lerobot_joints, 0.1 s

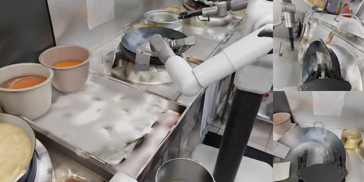R joints 101 102 -127 -98 82 -10 11, 489 -480 346, 95 18 -24, 18 -98 -2, 70. L joints -52 21 65 -79 7 -36 -41, 400 -158 293, -12 -93 -34, -35 36 -86, 8. Camera 69 1132 875, 34 -75 -56, -91 -42 0
{"right_j1.pos": 101.3, "right_j2.pos": 102.4, "right_j3.pos": -126.7, "right_j4.pos": -97.8, "right_j5.pos": 82.1, "right_j6.pos": -9.8, "right_j7.pos": 10.9, "right_grip.pos": 97, "left_j1.pos": -51.9, "left_j2.pos": 20.8, "left_j3.pos": 65.0, "left_j4.pos": -79.3, "left_j5.pos": 7.4, "left_j6.pos": -35.5, "left_j7.pos": -40.8, "left_grip.pos": 12}

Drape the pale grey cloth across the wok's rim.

{"right_j1.pos": 101.3, "right_j2.pos": 102.4, "right_j3.pos": -126.7, "right_j4.pos": -97.8, "right_j5.pos": 82.1, "right_j6.pos": -9.8, "right_j7.pos": 10.9, "right_grip.pos": 98, "left_j1.pos": -49.4, "left_j2.pos": 24.0, "left_j3.pos": 65.7, "left_j4.pos": -81.4, "left_j5.pos": 10.1, "left_j6.pos": -37.8, "left_j7.pos": -39.2, "left_grip.pos": 0}
